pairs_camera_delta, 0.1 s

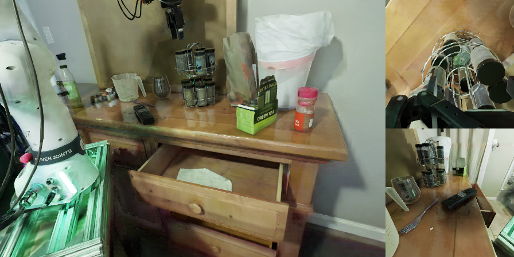R -58 -354 830, 18 87 46, -34 -39 86, 88. Camera 345, -9 -88 -46

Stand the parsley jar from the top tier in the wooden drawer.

position x=-8 y=-16 z=+33 rotation rx=+1.7 ry=+1.3 rz=-0.3
